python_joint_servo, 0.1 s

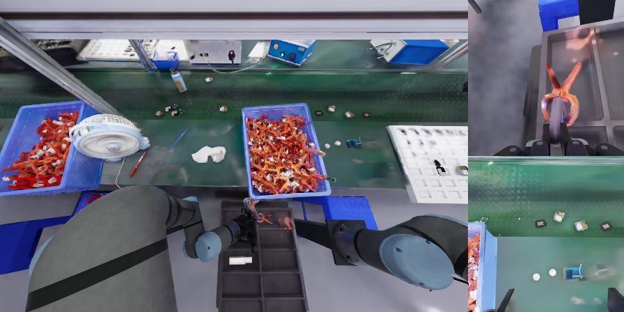R joints -72 -53 -112 -78 81 15, 371 -537 437, 49 -1 -87, 1 -100 2, 88. L joints -159 -140 -133 43 91 22, 77 -91 -80, 24 -60 -77, -97 -7 -25, 14. Camera 117 2 648, 37 1 -93, 2 -100 -1
right.servo_j([-1.253, -0.920, -1.949, -1.355, 1.410, 0.256])
right.gripper.move(0.088)
left.servo_j([-2.777, -2.438, -2.319, 0.744, 1.583, 0.378])
left.gripper.move(0.014)

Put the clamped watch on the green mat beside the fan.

left.servo_j([-2.854, -2.178, -2.479, 0.572, 1.764, 0.108])
left.gripper.move(0.000)
